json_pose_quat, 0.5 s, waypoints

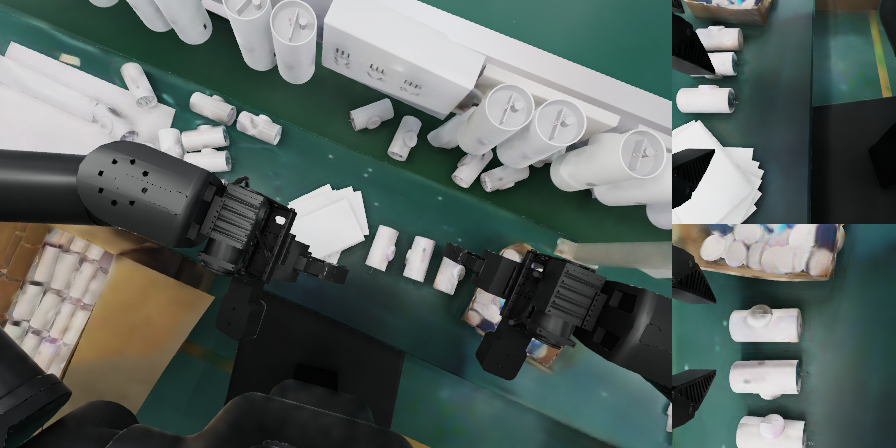R 306 -217 125, 18 3 -98, 14 99 5, 63. L 230 44 171, -6 -46 -88, 12 88 -47, 70. Camera 264 29 764, 7 2 -100, 23 -97 0
{"right": {"position": [0.306, -0.217, 0.125], "rotation": [0.090, 0.073, 0.993, 0.020], "gripper": 0.063}, "left": {"position": [0.230, 0.044, 0.171], "rotation": [0.016, -0.065, -0.968, 0.240], "gripper": 0.070}}

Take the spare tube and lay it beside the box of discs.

{"done": true}
